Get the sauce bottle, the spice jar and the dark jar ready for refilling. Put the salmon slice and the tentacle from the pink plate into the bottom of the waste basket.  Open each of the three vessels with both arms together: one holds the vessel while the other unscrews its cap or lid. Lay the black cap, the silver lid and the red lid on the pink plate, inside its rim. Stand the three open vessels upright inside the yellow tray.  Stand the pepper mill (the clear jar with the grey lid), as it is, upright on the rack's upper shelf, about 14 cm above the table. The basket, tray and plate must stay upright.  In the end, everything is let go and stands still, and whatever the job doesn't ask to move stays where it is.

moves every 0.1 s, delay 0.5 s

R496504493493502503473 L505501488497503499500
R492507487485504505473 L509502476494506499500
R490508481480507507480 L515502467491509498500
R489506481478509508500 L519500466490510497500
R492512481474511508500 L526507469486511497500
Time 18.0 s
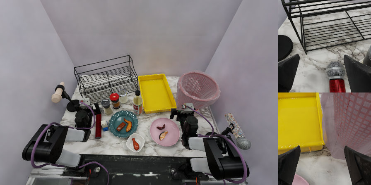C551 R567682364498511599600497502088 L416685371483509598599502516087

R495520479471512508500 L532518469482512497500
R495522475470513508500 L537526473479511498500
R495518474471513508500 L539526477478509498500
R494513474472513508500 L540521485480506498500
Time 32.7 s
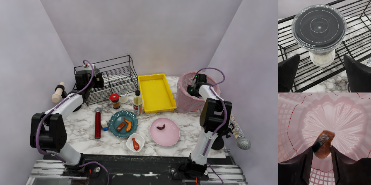C551 R595697394503588547597508478037 L426657404505530595600500495086

R494513492496500501515 L501510493495500500500
R495510494497499501500 L501510493495500500500
R497507497 L502509494495501500500
R499503499 L502506495496501500500
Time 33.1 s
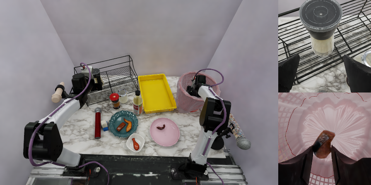C551 R595699395503587549597509478037 L425655397505529596600500495086

L502502497
L501499498
L501497500
R501486500501500499500 L501495501
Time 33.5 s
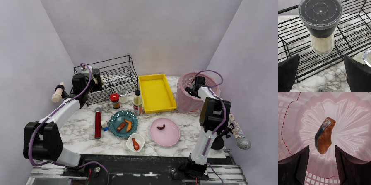C551 R594701393502589546597509477052 L425657397505531595600500495086

R503471501502500498500 L501496501
R504456501503500497500 L500497501
R506442502504500496500 L500497501
R507436504506501495500 L500497501
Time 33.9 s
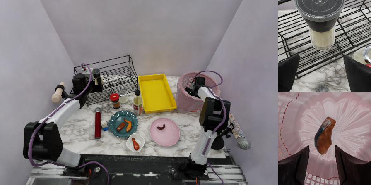C551 R594702393502589546597510477052 L425659395505535594600500495086

R509429502507501494500 L500497501
R509426499507501493500 L500497501
R509435498506501493500 L500498501
R509434496507500492500 L500498501
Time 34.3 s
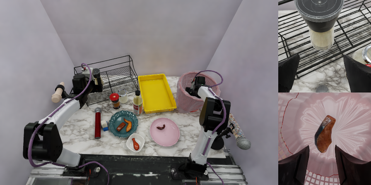C551 R594700393502589545597510477052 L425658395505534594600500495086

R509434492506500492500 L500498501
R509434491506500492500 L500498501
R509428489508500492500 L500498501
R508425485510501492500 L500498501
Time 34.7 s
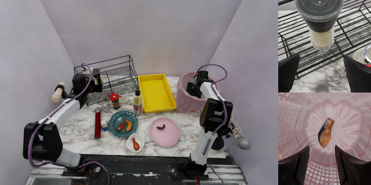C551 R595688395503588548597509477052 L425658395505534594600501495086

R506433483509501492500 L500498501
R505432480510501492500 L500498501
R504432478510501492500 L500498501
R504433475511501493500 L500498501
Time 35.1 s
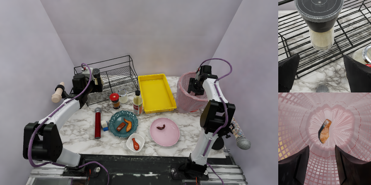C551 R596677395506586550597506478052 L425658395505534594600501495086

R503433474511501493500 L500498501
R503435473512501493500 L500498501
R493451470507493490500 L500498501
R485468468503487488500
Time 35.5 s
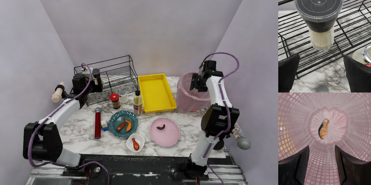C551 R596664393509583555597504478052 L425658395505534594600501494086

R478483465498481486500
R472495464494478485500
R473499465494476484500
R475499465495476484500
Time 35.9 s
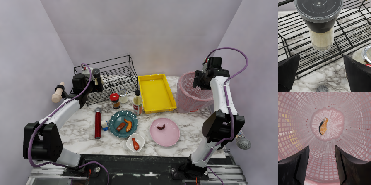C551 R596651387511578561598503478052 L425658395505534594600501494086

R477499464496476484500
R478496466497477484500
R478498468497476485500
R479502468497476485500
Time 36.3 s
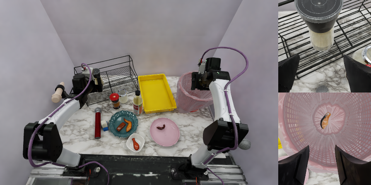C551 R588649380507579561600494495052 L425658395505534594600501494086

R480507469497476485500
R481509469497476485500
R481510472497475486500
R481512475497475486500
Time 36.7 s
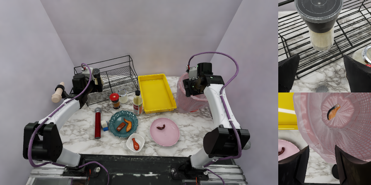C551 R578653372501582557597484520052 L425658395505534594600501494086

R482514478497475487500
R483514479497475487500
R484513482498475488500
R484513484498475489500
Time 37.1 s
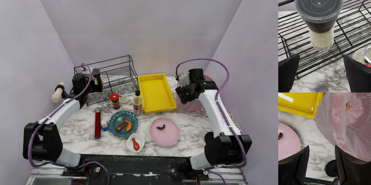C551 R569658364497586552587477544052 L425658395505534594600501494086

R484513485497475489500
R484513486497476490500
R484514487496476490500
R485518486494476490500
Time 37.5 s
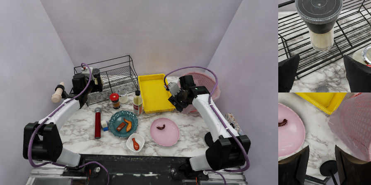C551 R562666356493590543570474567052 L425658395505534594600501494086

R485521487493475490500
R485524486491475489500
R485526484490475489500
R484525484490474489500
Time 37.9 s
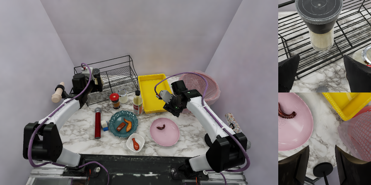C551 R555673351490593534550475583052 L425658395505534594600501494086

R485525482490474489500
R486524482490475489500
R493516485492482491500
R495514487493483492500
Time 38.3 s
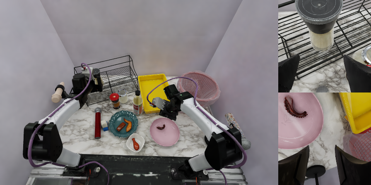C551 R549680348490596525528479594052 L425658395505534594600501494086

R498512487493485492500
R497513486493484492500
R498511487493487493500
R501509487494489493500
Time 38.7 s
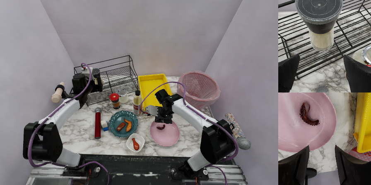C551 R542688344492599514503486599052 L425658395505534594600501494086

R502506489495490494500
R502506489495490494500
R502506488495491493500
R502507488494491493500
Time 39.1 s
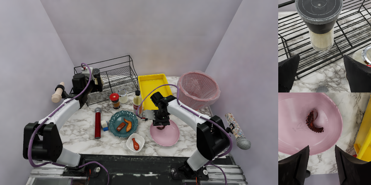C551 R538693342495600507487492599052 L425658395505534594600501494086

R502506488494491493500
R504504490495493494500
R506501491496495495500
R507498493497496495500
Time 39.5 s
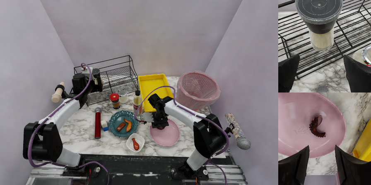C551 R537695341496600505481494598052 L425658395505534594600501494086

R507497493497497495500
R507497493497497495500
R507497493498498496500
R506497494498498496500
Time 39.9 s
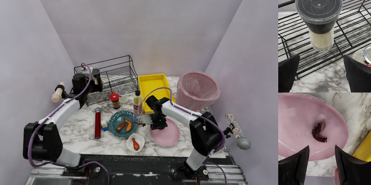C551 R535698340498600502475498597052 L425658395505534594600501494086

R505497496499499498500
R503497498
R501497500
R500497501
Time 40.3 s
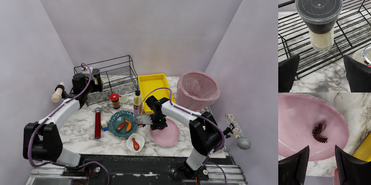C551 R535698339499600501474499597052 L425658395505534594600501494086

R499497502
R499498502
R499498502
R499498502
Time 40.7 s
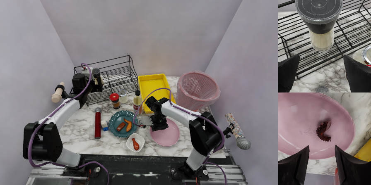C551 R537697338502600498472502596052 L425658395505534594600501494086

R499498502
R499498502
R499498502
R499498502
R502509504501498500500
R504521505501496500500
R505530505500496500500
R506537502499496499500
R504536503
R502537503
R503530501499500499495
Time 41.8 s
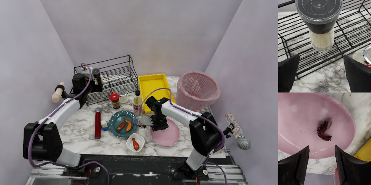C551 R537698338502600499471502596052 L425658395505534594600501494086

R503523500499500499495
R504516498499501499492
R504513497498501499495
R506513495498501498494
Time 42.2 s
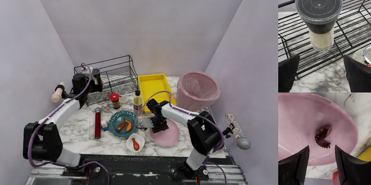C551 R538704338501600500468500595052 L425658395505534594600501494086

R506512494497501498500
R506512494497501498500
R505511495498501498500
R505511495498501498500
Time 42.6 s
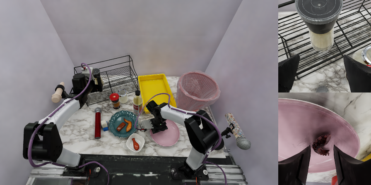C551 R537708339500600501467499594045 L425658395505534594600501494086

R505511495498501498500
R505510496498501498460
R504509496498501498460
R503507498498501499474
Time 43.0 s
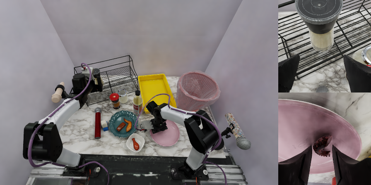C551 R537708338500600501467499594041 L425658395505534594600501494086

R503506497497501499481
R503506497497500499481
R503506497498500499481
R503506497
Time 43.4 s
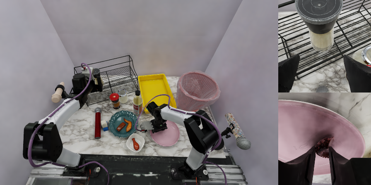C551 R538709338501600501467499594024 L425658395505534594600501494086

R503506497
R503506497
R503506497
R502491499498501499490
R502476501498502499490
R502475502
R501464507502508503490
R502458509505514505490
R507453510507520508490
R508447513510524510490
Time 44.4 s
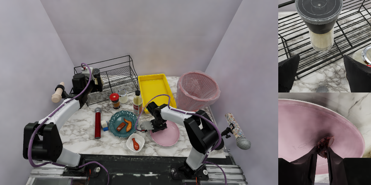C551 R538709338502600501467500594020 L425658395505534594600501494086

R511447515512525511490
R512449514512526512490
R514452514511525512490
R515452515511526512490
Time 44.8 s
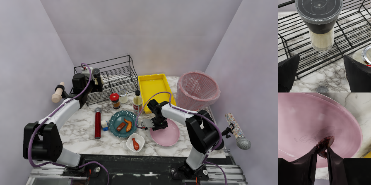C551 R540705339502600500474501596020 L425658395505534594600501494086

R515451517512525512490
R515451517512525512490
R516451516512525512490 L512503493502503500500
R516450516512525512490 L524505485503506499500
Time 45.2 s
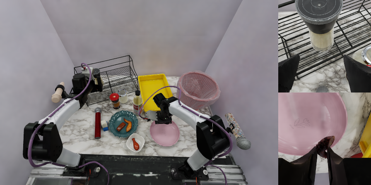C551 R545694343497600509498491600020 L425658395505534594600501494086

R516449516513525512490 L533508478504509499500
R516449517513525512490 L536509472505510499500
R516448516513525513490 L534505473506510499500
R517448517513525513490 L534504475507510499500
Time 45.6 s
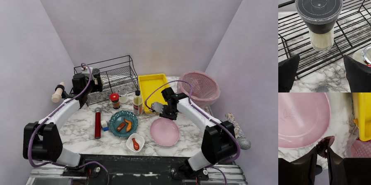C551 R552685347495598519523483596020 L425658395505534594600501494086

R518448517514525512490 L536505476507511499500
R518447516514525512490 L536508475507511499500
R518448516514525512490 L536509475506511499500
R519448516514525512490 L535509474506511499500
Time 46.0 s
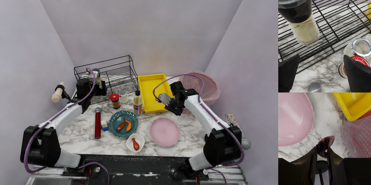C551 R559676352494596528548478585020 L435660390513532594599500486086

R519450518514525512490 L534507475506510499500
R519453518513525512490 L533508475505510499500
R519457520512525512490 L532509476504509499500
R520462522511525512490 L531510477504509499500
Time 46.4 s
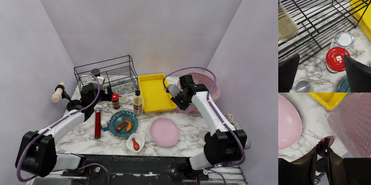C551 R566667358496593538569476568020 L446663382524527593597500474086

R521465523510525512490 L531513477504509499500
R522467524511525512490 L531514477504509499500
R523468526511525512490 L531516478504509498500
R523470527512524511490 L531518480504509498500
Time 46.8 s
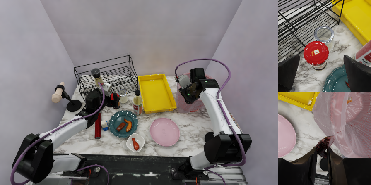C551 R574656363500588548586475545020 L459665375537524590593500462086

R515474521510518509490 L519517487503506498500
R514478519511516508490 L516519489502505498500
R512479519511514507490 L514517490503505498500
R514478521513514506490 L517517489503506498500
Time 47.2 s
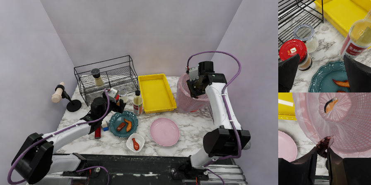C551 R582650369505585553596481521020 L470668367547521586587501451086

R513476522513512505490 L513516489502505499500
R511476521513510504490 L510514491502504499500
R509475521514509503490 L507511492502503498500
R509475521514508502490 L507513492501503499500
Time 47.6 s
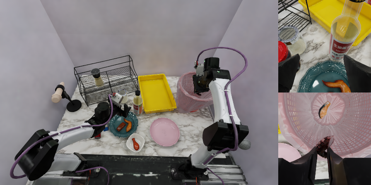C551 R588648374508584554599489502020 L478671363555517582583501445086

R509476520514507502490 L506516491500503499500
R509477519513507501490 L505515491500503500500
R510478519513507501490 L505514491500503500500
R509478519513507501490 L505514491500504500500
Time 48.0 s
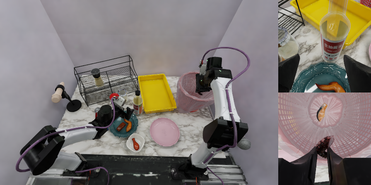C551 R592649377510583555599494490020 L483673361559514580580501441086

R508478517512506500490 L503514492500503500500
R507478515511504500490 L500514492
R505479512510503499490 L499513492
R505479511509502499490 L498511493
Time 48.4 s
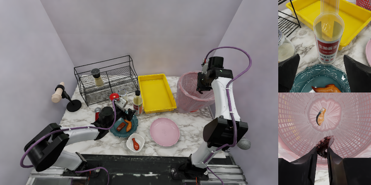C551 R594649380512581557599497484020 L485674360561512578579501438086

R504478511509502498490 L498511493
R504478511509501498490 L498512493
R504479510509501498490 L498511494
R503483507507501499490 L499507496
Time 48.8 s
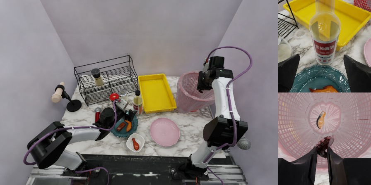C551 R595649381513580559598499480020 L487675360562510578578501437086

R502490503504501499490 L500503498
R501493500
R500496499
R500497498
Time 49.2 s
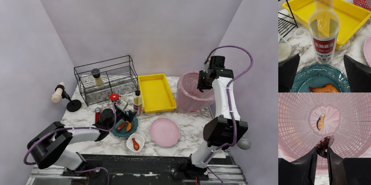C551 R595647383514578561598499479020 L486677359563511577578500437086

R499498498
R499499498
R499499498
R499499498
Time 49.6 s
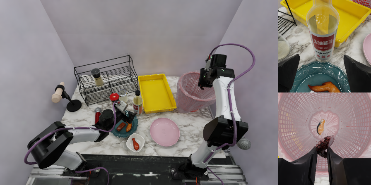C551 R596644385515575565598499478020 L486678358563511576577500436086

R499499498
R499499498
R499499498
R499499498
R499499498
R499499498
R501510505498500500490 L507504508501500499500
R503521513495499501490 L514507515503500497500
R504533520493499501490 L521509523505501496500
R506545526491499501490 L526499529508501493500
R507557527488500501490 L527481534512500490500
R507559525489500500490 L527471534514500489500
R508556521491500499490 L523471529512500490500
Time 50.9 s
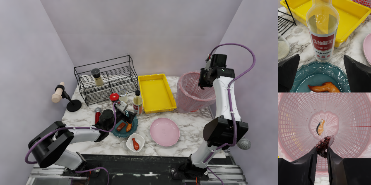C551 R596644385515575565598499478020 L487680358563512576577500436087

R508553518493499498490 L520474525510500492500
R507557513493499498490 L514477518507500494500
R507565508491499498490 L510478513506500495500
R507571505489499498490 L507480509505500496495
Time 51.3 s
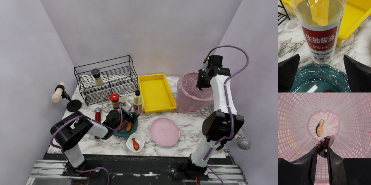C551 R598653389514579559597499478020 L492690364564513576576500436087

R508571503489499497490 L506482508504500496495
R508569502491499497490 L506482508504500496460
R508568500492499497490 L506482508504500497460
R507567499492499497490 L505484507504500497460
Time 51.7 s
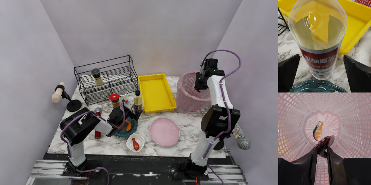C551 R600663393516582556597497477020 L497688369564506576576500436087

R507566499492499497490 L504486506503500497460
R507563499493499497490 L503475509504500497460
R506560497493499498490 L502464513504500497460
R505547497494499498490 L496456515511502500490
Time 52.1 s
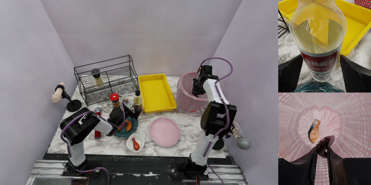C551 R601678393517585549597494477020 L497687369564505576576500435068

R504535498495499499490 L488449516518503502490
R503526497496499499490 L484447514525504504490
R502524496495499499490 L483448512529504507490
R502525494495499499516 L489449504530503510490
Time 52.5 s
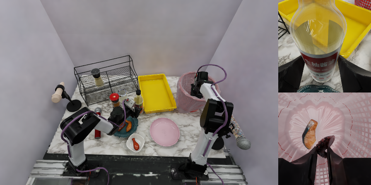C551 R602692393518587546597492477020 L498686371565506576576500435063

R502525493494499500516 L493447497531501512490
R501524492494499500515 L498449488528499515490
R501518494495499500500 L500452481526496517490
R500494497498499501500 L500464474520492520490
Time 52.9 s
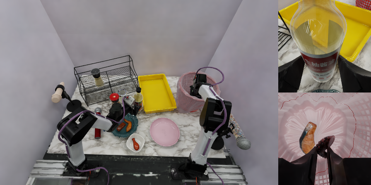C551 R603696394519587546597491477020 L496683375567505574574508433063

R499471501502500501500 L497479471515488522490
R497453503504500502500 L492492475510485522490
R496439506507500502500 L487499480507484521490
R495434506508500502500 L483501486506485517490
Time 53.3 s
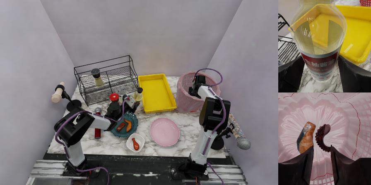C551 R603701393519588543597489478034 L495676375568500573570531435063

R492429504509499503500 L481498493505488512490
R490426502509499504500 L481494497505491507490
R490435501508499504500 L482490500505493503490
R489434498509499505500 L485488499505495501490
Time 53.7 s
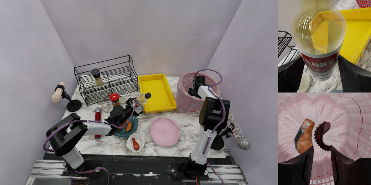C551 R603700392519589541597489479034 L501670366566501575564551442063

R487434495509499505500 L487486498505496500490
R486434494509500505500 L488486498505497499490
R487427493511500505500 L490487498504497499490
R486424490512500505500 L494490499503498499490
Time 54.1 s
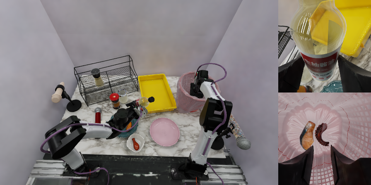C551 R603688395519587545597489479034 L500673364560508579561559448063

R486433488510500505500 L498495500
R485433483511500504500
R485434479511500504500
R484434476512500503500
